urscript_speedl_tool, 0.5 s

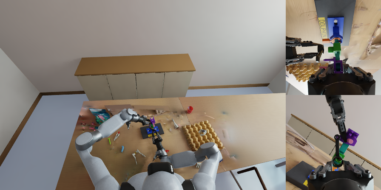R 79 1175 576, -27 0 96, 81 -54 23, 29. L 53 1111 631, 69 70 18, -25 0 97, 22. Camera 1290, -2 75 66, 100 2 0

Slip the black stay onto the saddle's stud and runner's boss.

speedl(in_tool([0.001, 0.000, 0.002, 0.00, 0.00, 0.00]), a=5) # right
rq_move(255) # right
speedl(in_tool([0.000, 0.000, 0.000, 0.00, -0.02, 0.00]), a=5) # left
rq_move(254) # left
